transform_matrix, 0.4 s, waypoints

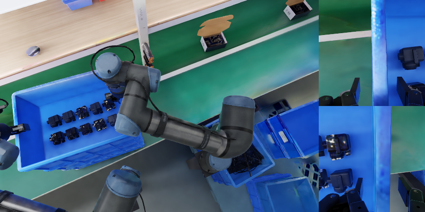R 422 48 489, 2 0 -100, -8 -100 0, 53. L 464 509 487, 28 -3 -96, -8 -100 0, 53. Camera 91 20 1270, 29 -12 -95, -39 -92 0
right matrix: 0.996 -0.081 0.024 0.422 -0.081 -0.997 0.002 0.048 0.024 -0.004 -1.000 0.489; gripper: 0.053
left matrix: 0.956 -0.079 0.282 0.464 -0.075 -0.997 -0.025 0.509 0.283 0.003 -0.959 0.487; gripper: 0.053

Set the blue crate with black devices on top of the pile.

right matrix: 0.996 -0.083 0.011 0.422 -0.083 -0.997 -0.001 0.048 0.011 0.000 -1.000 0.529; gripper: 0.072
left matrix: 0.925 -0.081 0.370 0.464 -0.075 -0.997 -0.031 0.509 0.372 0.001 -0.928 0.527; gripper: 0.072
